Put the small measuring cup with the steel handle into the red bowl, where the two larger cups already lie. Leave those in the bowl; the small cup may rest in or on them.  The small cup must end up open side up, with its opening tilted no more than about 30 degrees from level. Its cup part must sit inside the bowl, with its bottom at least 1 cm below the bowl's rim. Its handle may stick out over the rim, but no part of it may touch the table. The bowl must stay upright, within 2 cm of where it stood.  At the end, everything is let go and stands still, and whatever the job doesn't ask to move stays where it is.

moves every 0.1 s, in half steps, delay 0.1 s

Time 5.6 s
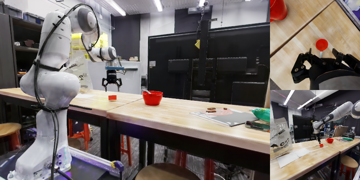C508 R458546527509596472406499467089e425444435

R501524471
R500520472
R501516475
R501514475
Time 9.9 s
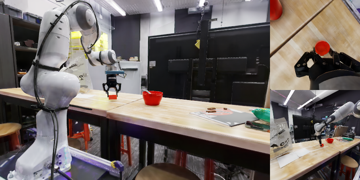C508 R459551524509596475405500468061e425443432

R516436482500542500490
R521428477502550501490
R525428473502556501490
R528432470503558499490
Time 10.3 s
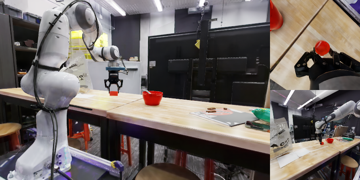C508 R462543524502597476401499488061e426442430

R529438468501558498490
R530444467501558498490
R530450467501558498490
R532454466501558498490
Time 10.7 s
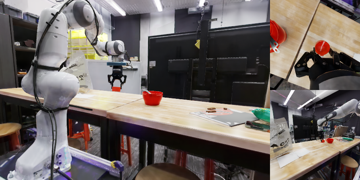C508 R467536522497598479401500513061e427441427

R532458466501558498490
R533460464501558498490
R533462464498558499490
R533464464498558499490
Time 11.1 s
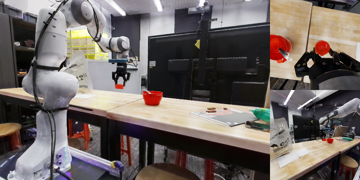C508 R474531520493598484408500539061e427440425

R532466466499558497490
R532470466499558497490
R532472466499558497490
R535474465501558498490
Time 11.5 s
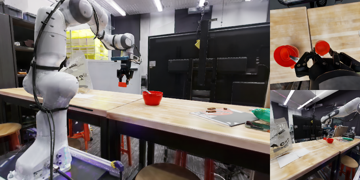C508 R481526516490599488424500565061e428439422

R537476466501558498490
R538478469502558497490
R538480472500558496490
R537484473501558494490
